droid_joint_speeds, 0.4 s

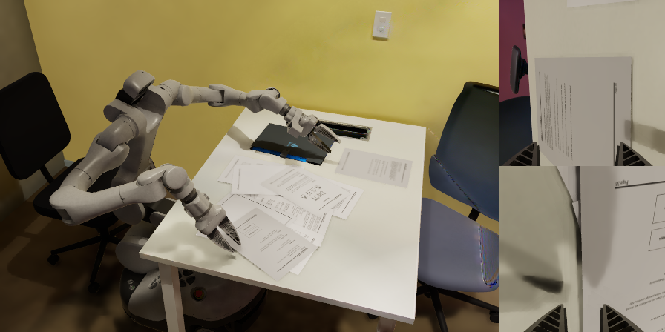R joints -93 -80 38 -122 -14 31 72, 481 -315 51, 52 18 -84, 40 82 42, 26. L joints 61 67 5 -126 30 33 -53, 668 361 85, 86 1 -51, -51 3 -86, 58. Camera 932 -1404 1175, -28 78 -56, 94 34 0

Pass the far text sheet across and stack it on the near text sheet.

[0.01, -0.04, -0.07, 0.00, -0.04, -0.02, -0.07, 0.86, 0.00, 0.00, 0.00, 0.00, 0.00, 0.00, 0.00, 0.50]
